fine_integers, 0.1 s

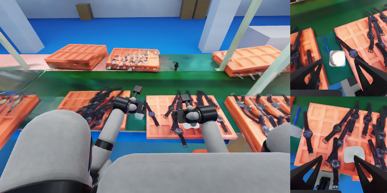R 449 -143 123, 54 8 -83, 15 -99 0, 89. L 527 105 129, 60 -25 -76, -38 -92 0, 89. Base. Camera 64 58 683, 70 1 -72, 0 -100 -2
44940,-14311,12260,-29641,-2192,-8895,8907,52697,10530,12925,27675,-5522,10236,8916,0,0,0

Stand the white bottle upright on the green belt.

44934,-14293,12254,-29647,-2216,-8884,8905,53195,10545,10985,27579,-5812,10087,8916,-1,0,0
